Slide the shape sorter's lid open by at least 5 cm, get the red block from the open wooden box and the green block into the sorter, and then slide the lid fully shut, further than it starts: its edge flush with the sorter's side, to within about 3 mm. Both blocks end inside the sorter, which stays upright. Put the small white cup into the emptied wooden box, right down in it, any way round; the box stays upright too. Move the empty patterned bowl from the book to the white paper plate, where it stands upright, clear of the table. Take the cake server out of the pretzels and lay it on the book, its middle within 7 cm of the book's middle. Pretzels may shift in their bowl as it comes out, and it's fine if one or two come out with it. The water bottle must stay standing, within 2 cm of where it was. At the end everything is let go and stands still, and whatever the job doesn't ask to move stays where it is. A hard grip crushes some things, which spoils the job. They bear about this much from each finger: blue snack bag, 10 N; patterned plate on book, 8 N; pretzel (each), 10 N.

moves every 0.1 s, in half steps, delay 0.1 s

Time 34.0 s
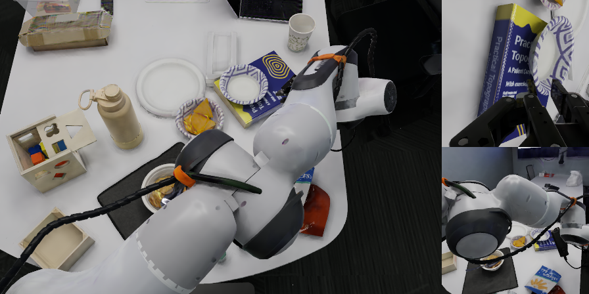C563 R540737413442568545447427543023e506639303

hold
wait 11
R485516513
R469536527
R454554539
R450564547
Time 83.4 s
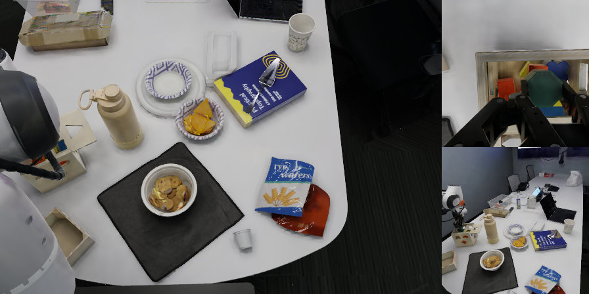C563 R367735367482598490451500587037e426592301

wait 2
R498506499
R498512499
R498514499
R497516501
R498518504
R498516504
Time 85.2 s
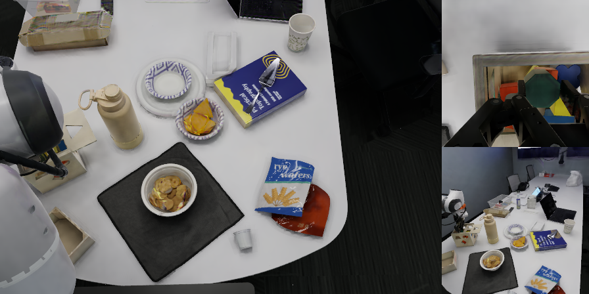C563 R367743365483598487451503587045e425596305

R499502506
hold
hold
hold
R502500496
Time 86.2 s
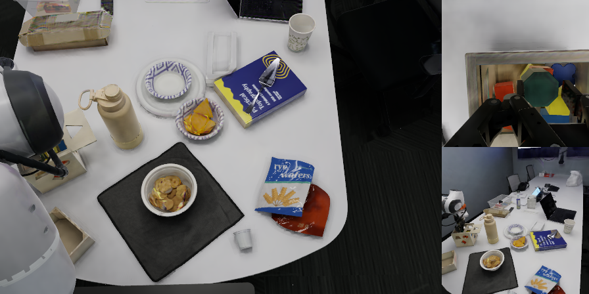C563 R367743367482598490451500587046e424597305

hold
hold
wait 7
R501466498
R501436498
R516402499502498496460
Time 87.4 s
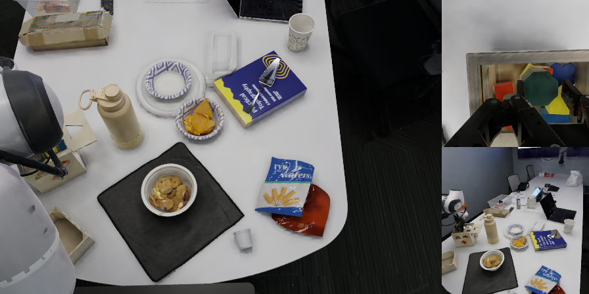C563 R367742367481598490451499587046e425595304

R530378495502498492460
R556402495504498484460
R572434494505498480466
R578470492507498477475
R567492491506500479484
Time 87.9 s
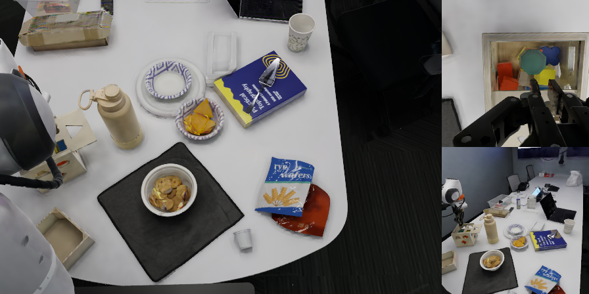C563 R372726369484599494449497586016e428586295

R552500490505502480493
R531500495504502484500
R523498498504502487500
R520498501504502488500
R521498502504504488500
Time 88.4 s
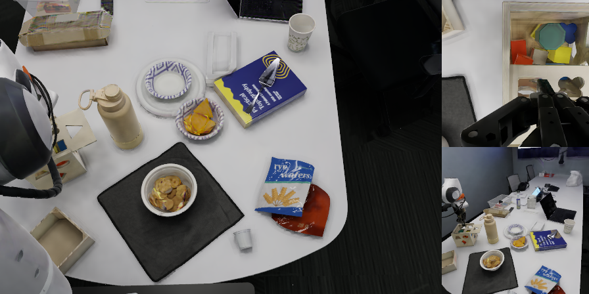C563 R382725368493600497448499585000e429583291

R522496504505504489500
R521496504505504489500
R521496504505502489500
R516496504505502489500
R510498503504502491500
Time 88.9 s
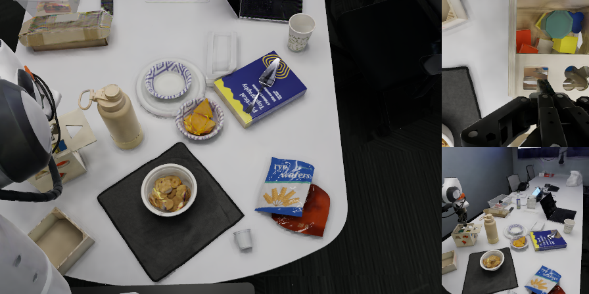C563 R386724368496600498447500585000e429582290

R504498502504504493500
R501500503503504495500
R500500504503504495500
R500500504503504495500
R498500504503504495500
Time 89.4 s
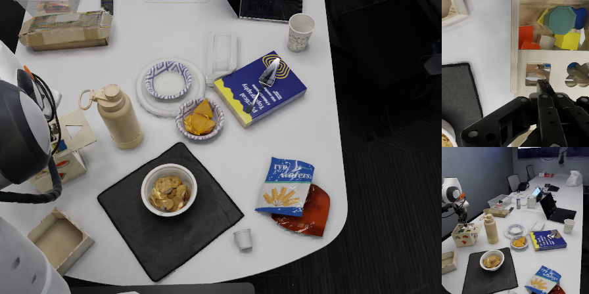C563 R387724368498600499448500585000e429582290

hold
hold
R500500504
R502498505
R500500504
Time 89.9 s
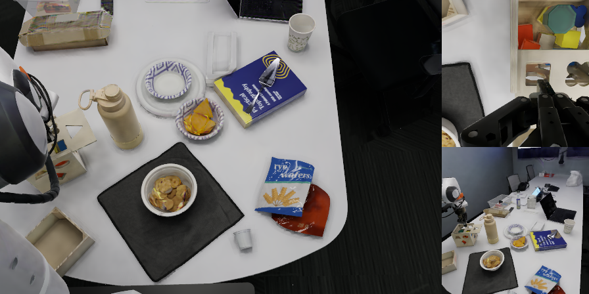C563 R387724368500600500449500586000e428582290

hold
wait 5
R500528500
R501554503
R501574503
R502584505
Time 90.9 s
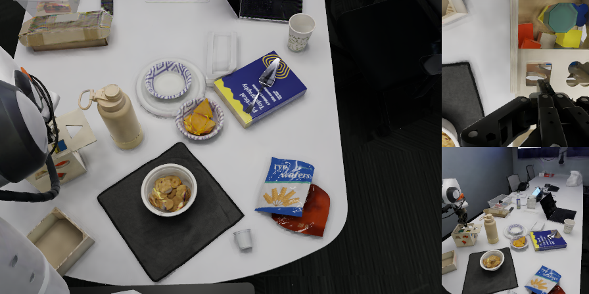C563 R387725368500600500449501586000e428583290

R500580509
R499570511
R496548512
R496528512
R497514510
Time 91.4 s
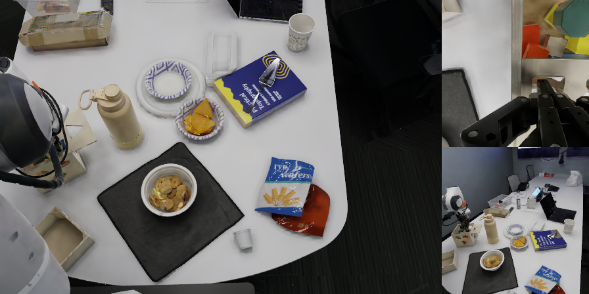C563 R388738368500600499448501586000e425589297

R499508506
R482502496
R465500485
R449498472
R443496467
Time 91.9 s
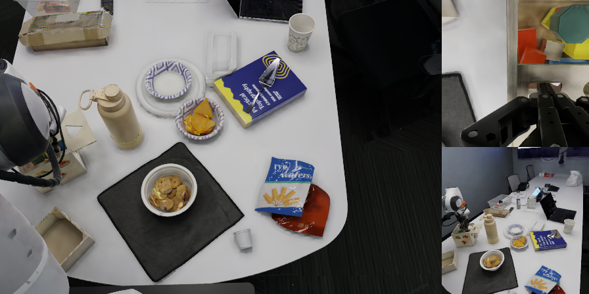C563 R385739368500600499449501586000e424590298

R457496474
R462494477
R468494479
R470492480
R475492483
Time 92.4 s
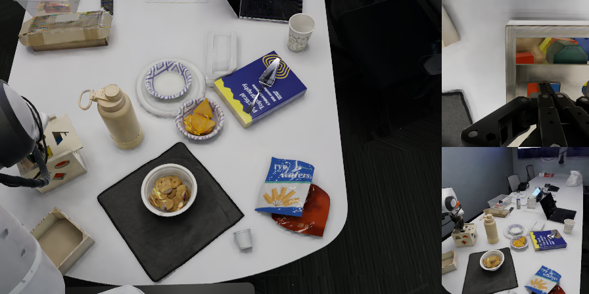C563 R377739363500600500449501586000e421589296

R477492484
R480492486
R482494487
R482494487
R482494487
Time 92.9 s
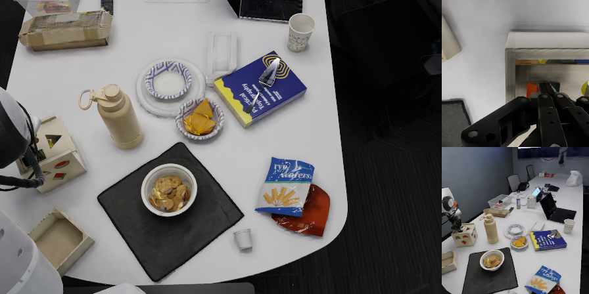C563 R373739361500600500449500586000e419589295

R482494487
R487494489
R491494491
R496494494
R498494495
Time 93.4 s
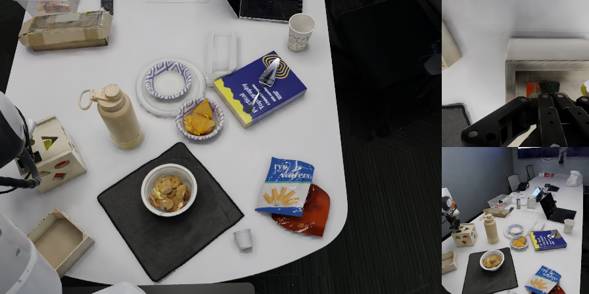C563 R370738360500600500449500586000e418589294

R498494495
R498494495
R498494495
R498494495
R498494495
R498494495
R500496496
R501498494
R503500495
R504500493
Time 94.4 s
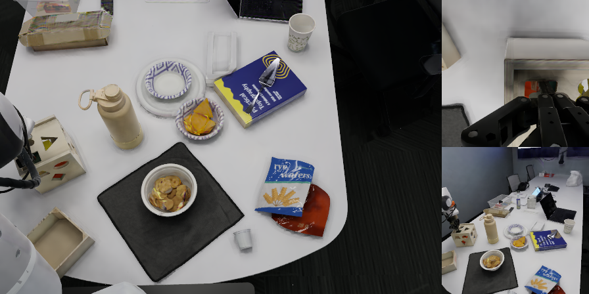C563 R370738360500600500449500586000e418589294

R504500493
R506474496
R507448499
R532436494499502502540
R556432486500504504540
R570446481499504506540
R586466476498504508540
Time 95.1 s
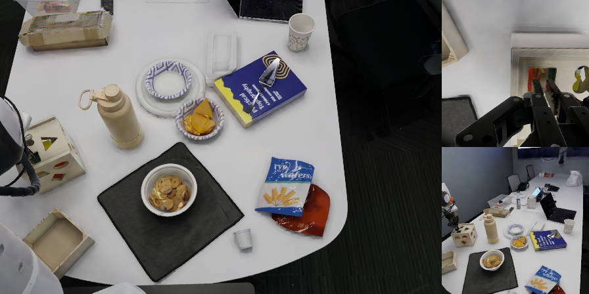C563 R373730359500600500450500587016e422584289

R592482472500502509540
R597492472501500512539
R572496482502498510531
R571498484504498511523
R572496485505500512514
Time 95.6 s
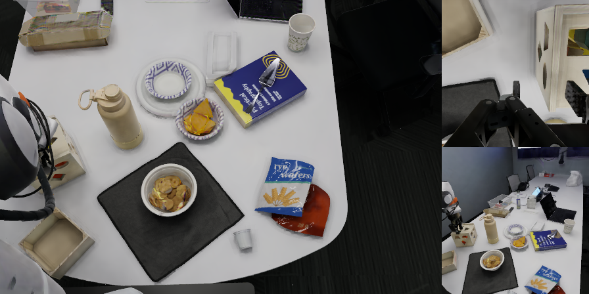C563 R389727353498600498453501588058e430578283

R583498481505500512506
R568496489504500509500
R574496490506500510500
R576494491506500510500
R587496487505500512500
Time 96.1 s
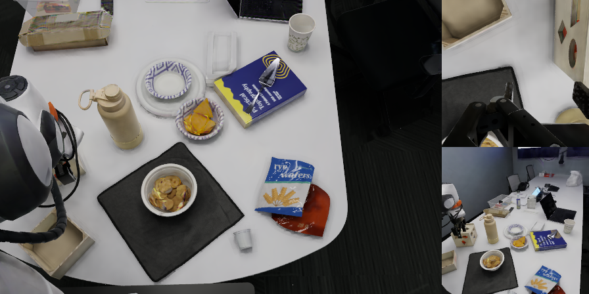C563 R402727348494600498455499590068e435575279

R571496493506498510500
R573498492507498508500
R578498492507500508500
R589500488507500508500
R572498495508500506500
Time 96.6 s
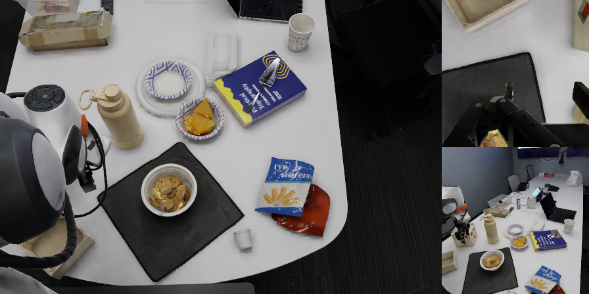C563 R415727344490599498457498590068e439573275

R577500494508500506500
R581500494508500506500
R592502490507500508500
R578502496508500506500
R582502496509500504500
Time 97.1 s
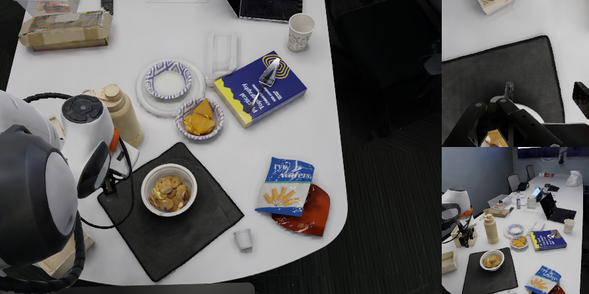C563 R428728339485599498459496591068e443572273

R588504495509500504500
R599506489509500504500
R583504495507500504500
R588504495507502504500
R590504494507502504500
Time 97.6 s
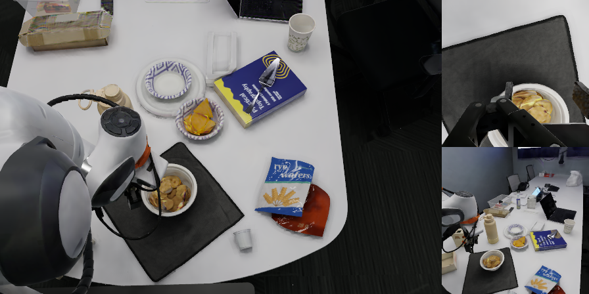C563 R441730335482598499461494592068e446571272

R600506487506502505500
R582504492504500504500
R584504488504500504500
R587504487504500506500
R597508484504502506500
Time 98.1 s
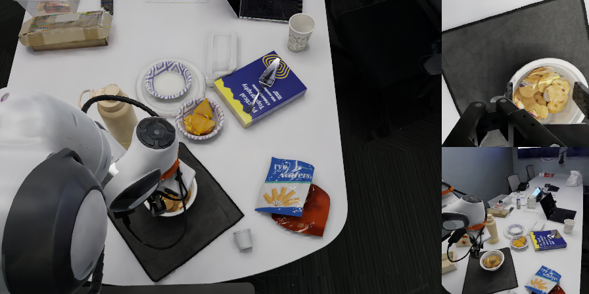C563 R455731332480598501464492593068e450571272

R581506489504502506500
R584508488504502506500
R589510488504500506500
R600514487504502506500
R585512495504500506500
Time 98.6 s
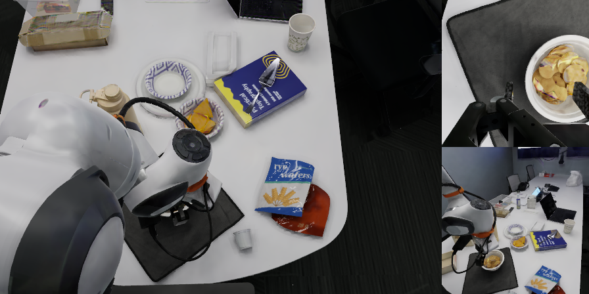C563 R466731327477597501466491593068e454571271

R591516496504502506500
R597518495504500506500
R608520489504502506500
R590518494
R596520492502500505500
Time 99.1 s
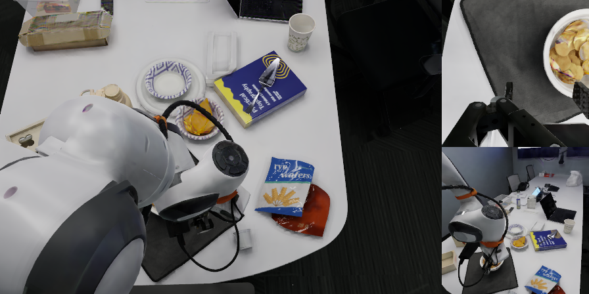C563 R481732323472596503469489594068e459572272

R599520489
R613522485500500504500
R596520487
R602522484501500503500
R606522481500498504500
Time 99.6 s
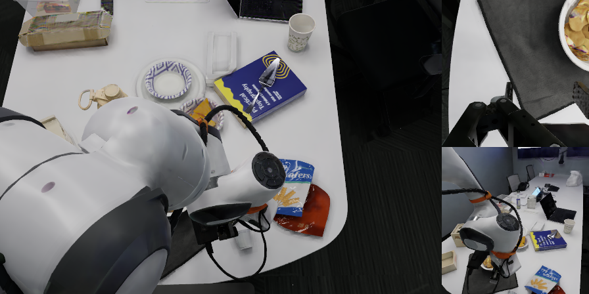C563 R494734320469595504472487595068e465574275

R616522478
R601520481501498503500
R599522480
R592522481501498503500
R588522481
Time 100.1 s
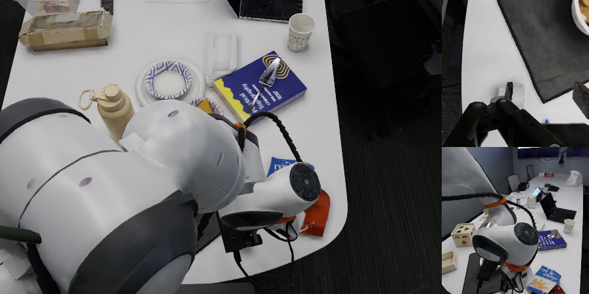C563 R506735316466594505475486596068e471577278

R585520482499496502500
R578520483
R563518487
R557518488500496500500
R553516488
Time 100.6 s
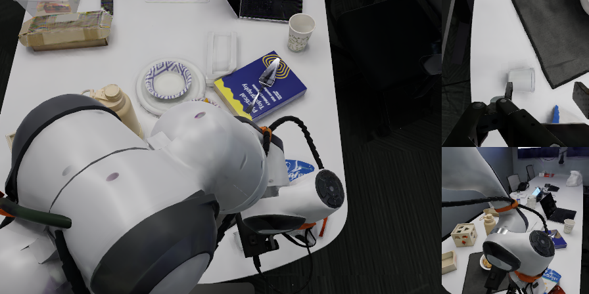C563 R515736314464593504476486596068e475580280

R553516488
R554514487
R555514485500496500500
R555514485
R551514487
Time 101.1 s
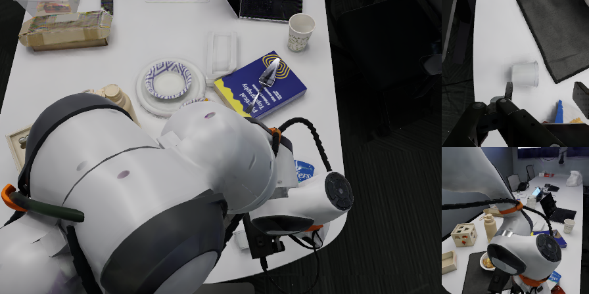C563 R518737314463593504477486596068e477581281

R546514489
R538514490
R534512490501494498500
R534512490501494498500
R530510490
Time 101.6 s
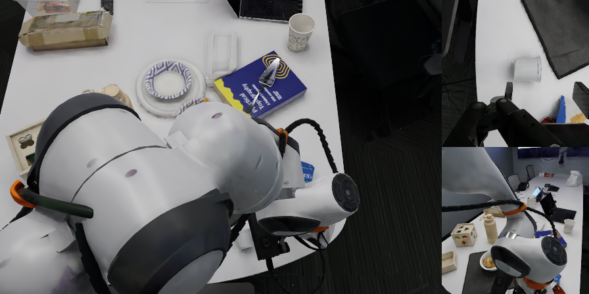C563 R521737313463593504476486596068e478582282

R521508493
R511506496
hold
R498498504
R496496503
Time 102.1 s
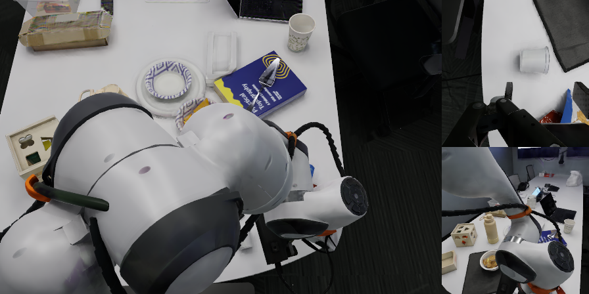C563 R525739312463593504475486596068e480584283

R496496503
R495496502
R495496502
R495496502
R495496502
R495496502
R495496502
R496496500
R496498500
R496498498
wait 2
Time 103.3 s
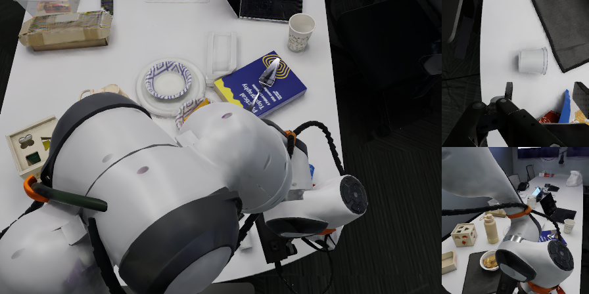C563 R524739312463593504474486596068e480584283

hold
hold
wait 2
R492528503
R481556506
R473582509
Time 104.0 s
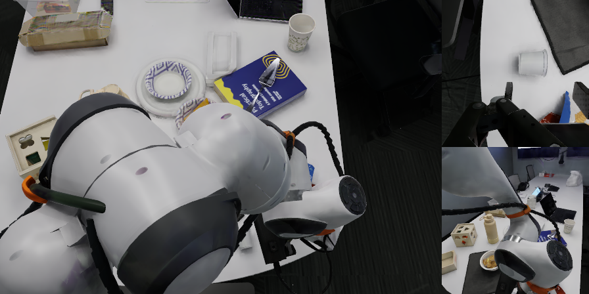C563 R523739312463593504474486596068e480584284

R474600507501498498500
R479600503
R487590498
R496576500
R503562504
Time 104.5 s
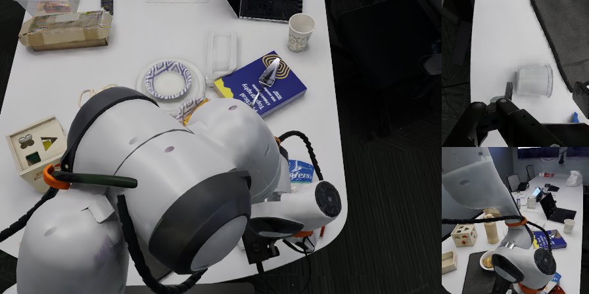C563 R515752313462593502474487596068e483590290

R508552506
R513540506
R513536506
R513536506
R513538506
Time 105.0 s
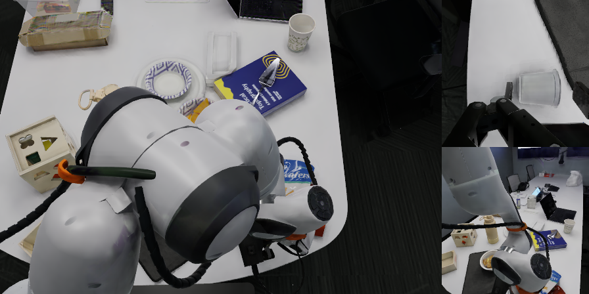C563 R514757313462593502474487596068e485593293

R511540505
R509542504
R511538505
R512532504
R515526505
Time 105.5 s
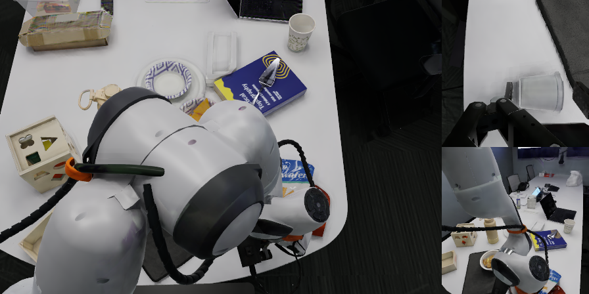C563 R513760313462593502474487596068e486595294

R515522505
R515520505
R516520504504500497460
R513520502503500499460
R509516500503500499460
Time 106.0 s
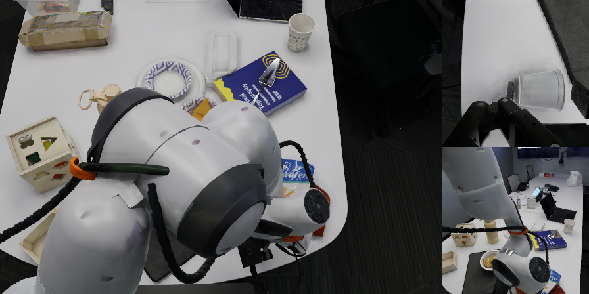C563 R514761314463593503474486596060e487596295

R504510502500500500460
R502504501500500500460
R499502502500500500460
R499502502500500500460
R497502501500500500460
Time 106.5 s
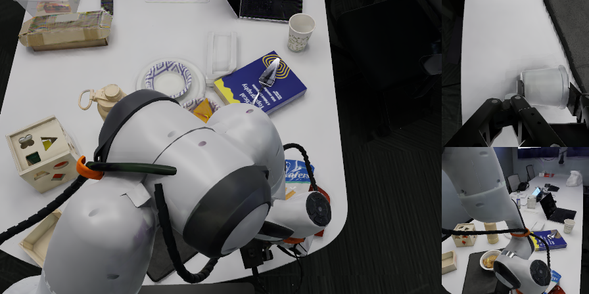C563 R515763314463593504474486596045e488597295

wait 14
R509474500
R519446498
R510406503498500499490
R494370504496500498490
R454378513495502497490
R412400519492504494490
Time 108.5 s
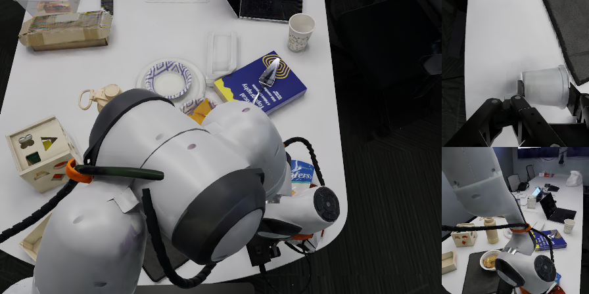C563 R519755315466594505473485595045e486593292

R384428518490504493490
R402452505490504493490
R407464503488504492490
R411466505489506490490
R406464509490506488490
